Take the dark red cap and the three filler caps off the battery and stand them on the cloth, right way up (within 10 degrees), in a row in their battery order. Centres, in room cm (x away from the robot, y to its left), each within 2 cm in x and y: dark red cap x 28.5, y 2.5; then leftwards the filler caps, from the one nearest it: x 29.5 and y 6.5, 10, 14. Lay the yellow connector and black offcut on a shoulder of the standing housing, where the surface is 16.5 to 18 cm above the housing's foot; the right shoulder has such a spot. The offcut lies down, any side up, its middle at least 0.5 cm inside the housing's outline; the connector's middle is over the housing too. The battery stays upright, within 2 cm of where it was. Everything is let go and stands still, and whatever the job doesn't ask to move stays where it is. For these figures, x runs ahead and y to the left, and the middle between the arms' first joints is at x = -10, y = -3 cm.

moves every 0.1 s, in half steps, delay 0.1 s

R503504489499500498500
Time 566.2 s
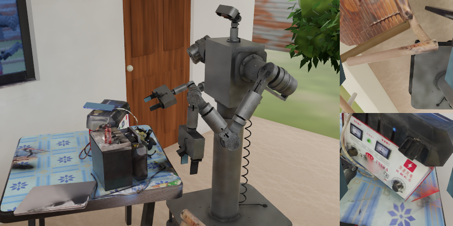C520 R466684793412535469457469585082e584663846 L519683594495600500464498593082e562659604

R506510473498498494500
R513518443498496488500e458520507
R518524419499496484500e441532498
R521528396500494481500
R525532381499494477500
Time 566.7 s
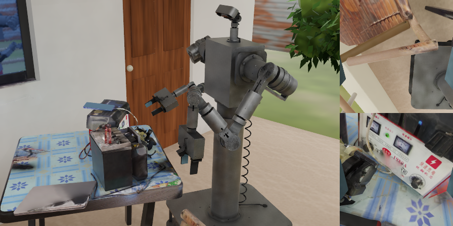C520 R470691778418547468452474584082e576669842 L519683594495600500464498593082e562659604

R528530378496494476500e435548429
R530530379497492478500e434538431
R532528378498492480500
R537528379498494480500
R542528382496494482500e462514420
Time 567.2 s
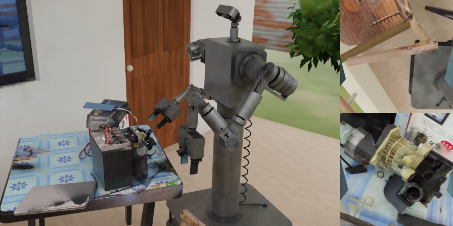C520 R478700746431563463444486582082e563678821 L519683594495600500464498593082e562659604

R546526382496494482500e456508428
R544526389499494484500
R545524391499494484500
R538518410500496485500e466496440
R529512428498496488500e457498457
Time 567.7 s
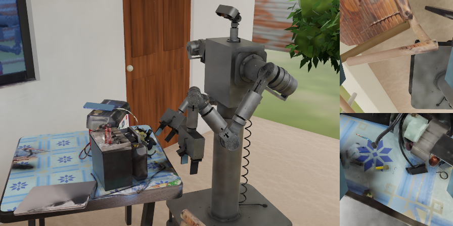C520 R490708718444572460440497580082e557679802 L519683594495600500464498593082e562659604

R518508450500496494500
R514506470499498496500
R507502483e478500497
R504500492e477502501
R501498496
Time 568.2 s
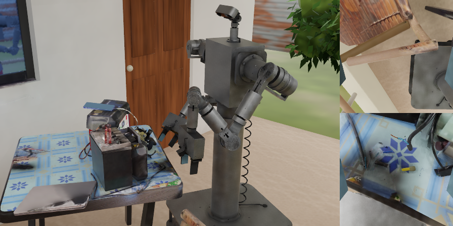C520 R492710712447574459439499579082e551679797 L519683594495600500464498593082e562659604

R503498497
R503498497
R503500495
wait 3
R494512500501498497492
R488524502501496497492
R472548503501492496473
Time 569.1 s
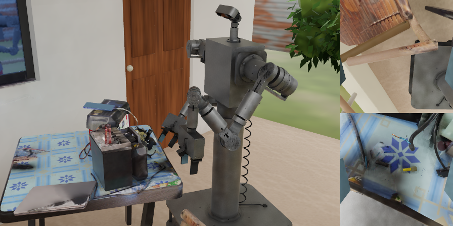C520 R492712711449575458437500578076e547679798 L519683594495600500464498593082e562659604

R458572505499488492475e427506540
R455572504500490494474e425502535
R458564501503490497482
R476544497501494497492
R484524495
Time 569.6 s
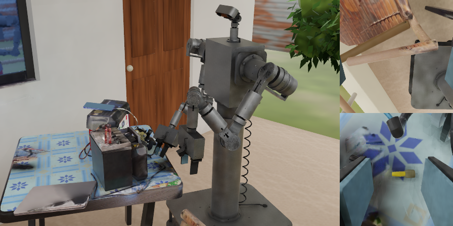C520 R482729711457577453430504571037e536680803 L519683594495600500464498593082e562659604

R492512496
hold
hold
hold
R497508497
R494514494
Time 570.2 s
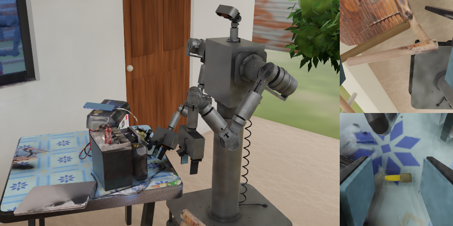C520 R481731710457577454430504571037e534679803 L519683594495600500464498593082e562659604

R491516492
R489518491
R492514494
R496510495e481496500
R499504496500500500482e482496502
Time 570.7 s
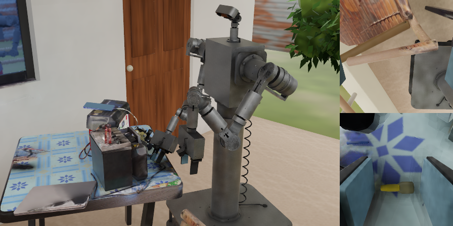C520 R480735707457577453430505571037e533679802 L519683594495600500464498593082e562659604

R496500501501500502482
R498500501500500500493
R500500500500500500495
R500500500500500500495
R501500502500500500495
R500500500500500500505
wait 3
R506488506
R511476513
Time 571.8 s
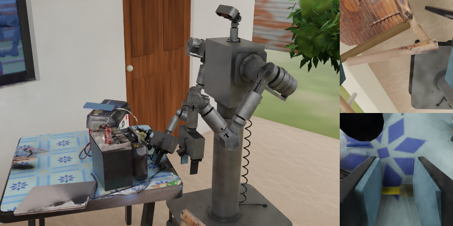C520 R479733708457577453430504571024e531679803 L519683594495600500464498593082e562659604

R523454526
R535436537
R527424538500504500500
R513418540502508499500
R474412529502514499500
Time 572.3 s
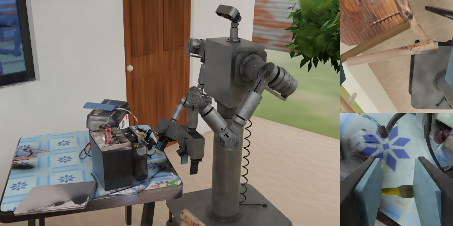C520 R485716718455578456433503574024e532679805 L519683594495600500464498593082e562659604

R439406520502520499500
R420402513500522500500
R411404512501522502500e418468442
R406410509501520502500e408458450
R402416509501520504500
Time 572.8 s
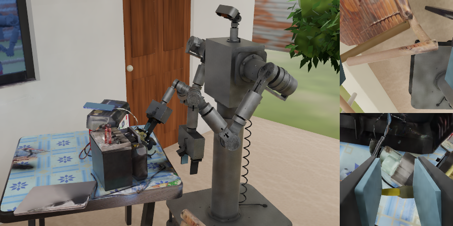C520 R464692723448579468449501586024e519674794 L519683594495600500464498593082e562659604

R418432507501518504500
R434446504501512502500
R454464502500508500500e444466497
R473480500e454474508
R484490503
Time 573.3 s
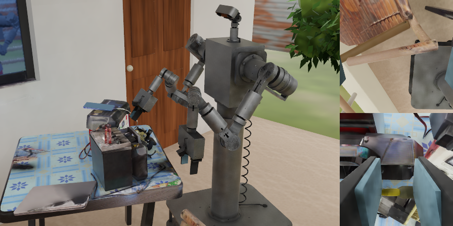C520 R449679724444579474459501591024e505665788 L519683594495600500464498593082e562659604

R496496501
hold
hold
R491512497
R481524493
R472538490
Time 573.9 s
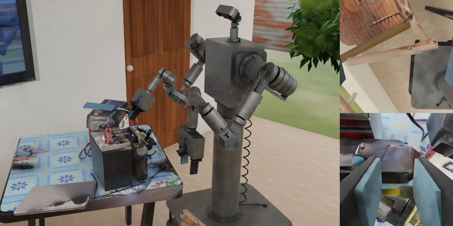C520 R446681724444579474459500591024e502664789 L519683594495600500464498593082e562659604

R465546488
R470542493e482494516
R477536493e482492514
R485522499
R494514500
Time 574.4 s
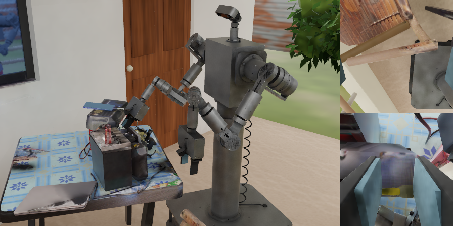C520 R439691721444579474458500591024e500663792 L519683594495600500464498593082e562659604

R497508499500502500514
R500502500500502500506
hold
hold
hold
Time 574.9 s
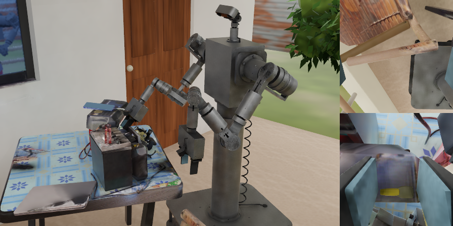C520 R438692721444579475459500591031e500663792 L519683594495600500464498593082e562659605

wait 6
L497504511501506502500
L493506525503512503500
L486516555507526508490
L480524580508538512490
L476530600509548514485
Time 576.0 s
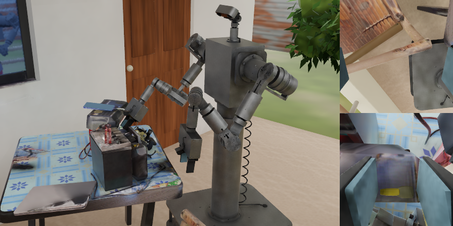C520 R438692721444579475459500591031e500663792 L516686604489599505482493598074e564662608

L472532614512554517488
L472532616512556517486
L474534615512558517489
L474534615512556517485
L474534615512554517488
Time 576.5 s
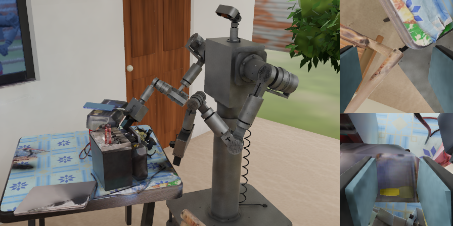C520 R438692721444579475459500591031e500663792 L507695636479595525538484591047e568668617

L474538614510552518484
L473540612510548518488
L472544610509544516490
L469548607507540517493
L467552605506534517492e490498516
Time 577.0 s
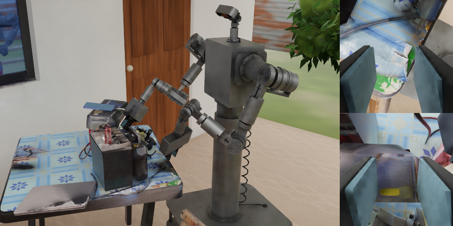C520 R438692721444579475459500591031e500663792 L498706667479588543577488562028e568671623

L466556603504530518494e484494516
L469556594504530518492
L469554592505526515494
L475550571503516510500
L483544552502510506500e479488513
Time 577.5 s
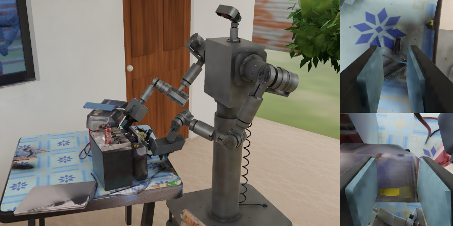C520 R438692721444579475459500591031e500663792 L490722692478582552591498541018e565669630

L489534531501506504500e483488499
L495524510
L497512505
L499502503
hold
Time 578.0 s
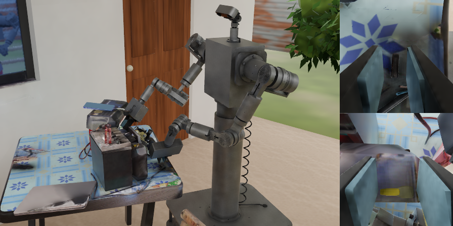C520 R438692721444579475459500591031e500663792 L488727696478582553592500539018e562668632

hold
L499506504
L497514509
L494520514
L492524515
L494522514
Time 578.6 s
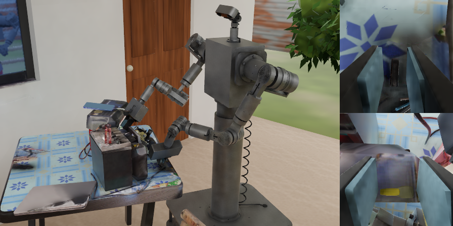C520 R438692721444579475459500591031e500663792 L487731699478582553592500539018e561667634

L494518514e486490502
L497514509e487490498
L497508503
L499504503500500500482
L500500500500500500482
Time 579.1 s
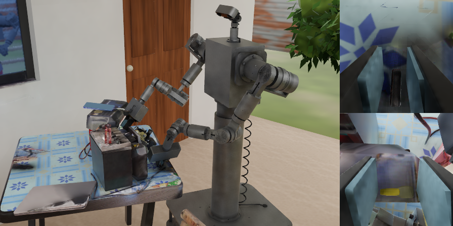C520 R438692721444579475459500591031e500663792 L486734701477582553592500539006e559665635

L500500500500500500494
L500500500500500500494
L500500500500500500494
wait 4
L503492503
L505486509
L513490521
L523494532
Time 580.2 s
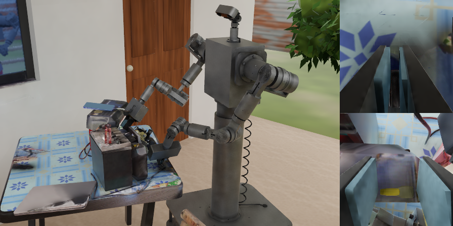C520 R438692721444579475459500591031e500663792 L487732703477582553592500539006e560666636

L522502529
L515506520
L507508510
L501512504
L500506500500500500514
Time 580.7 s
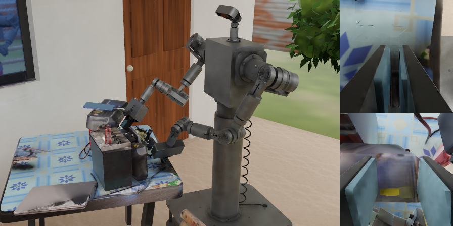C520 R438692721444579475459500591031e500663792 L490734708477582553592500539006e562668639

L500502500500500500511
hold
hold
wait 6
R506488504 L503486495
R513474506 L505472490
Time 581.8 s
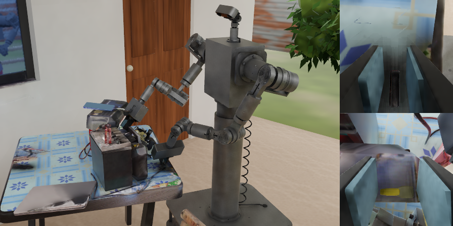C520 R439691722444579475459500591031e500663791 L490733708477581553592500538017e563668637

R530456503 L510452472497496499500
R547444504501500497500 L512436454497490497500
R576460488501500491500 L509440424496476495510
R596478473502500487500e512490458 L509448398491464492510
R609506467503500484505e523496461 L512448389491460490512
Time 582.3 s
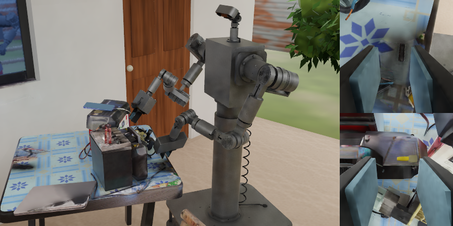C520 R456682721450583477460501592031e504663785 L493718691473585545584498554027e566670629

R613526466504500486505 L512446387491458490509
R614550468502500487500 L509446386491458490512
R608564469502500487500 L510446388491458490509
R603574473504500486500e541518495 L511446389491458490511
R599580474505500488500e534514500 L509446392491460492508
